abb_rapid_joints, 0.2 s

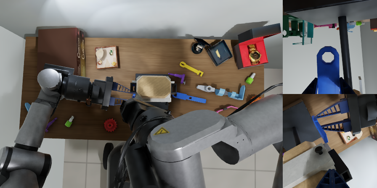R joints -87 -38 51 -130 -73 100 -141, 304 30 327, 32 24 -91, 33 88 35, 0. L joints -28 36 -23 -64 116 82 20, 326 70 135, -14 -94 -33, 98 -17 8, 25. Camera 292 5 858, 6 4 -100, 1 -100 -4
T_ROB_R: MoveAbsJ [-86.6,-38.4,51.3,-130.3,-72.9,99.5,-140.7], vmax, fine, tool0;
T_ROB_R: g_MoveTo 0.0;
T_ROB_L: MoveAbsJ [-28.5,35.8,-23.4,-64.3,116.0,82.4,20.0], vmax, fine, tool0;
T_ROB_L: g_MoveTo 24.9;

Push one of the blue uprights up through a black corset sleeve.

T_ROB_L: MoveAbsJ [-26.8,35.0,-22.5,-65.0,117.1,80.3,18.2], vmax, fine, tool0;
T_ROB_L: g_MoveTo 11.1;
